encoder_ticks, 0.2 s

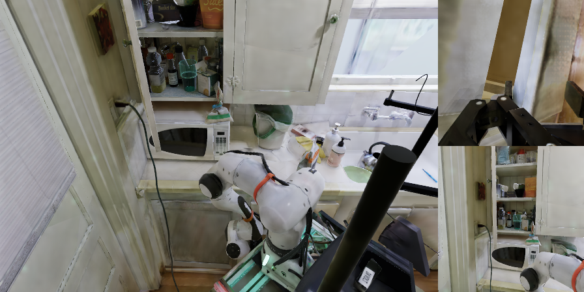R joints 5 96 -8 -102 -123 140 80, 239 -168 -417, 15 -63 -76, -77 41 -49, 62. Camera -235 494 940, 60 -51 -62, -65 -76 0
2100,3137,1960,887,646,3638,2955,62

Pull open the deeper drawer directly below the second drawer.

2075,3123,1994,870,790,3692,2789,62
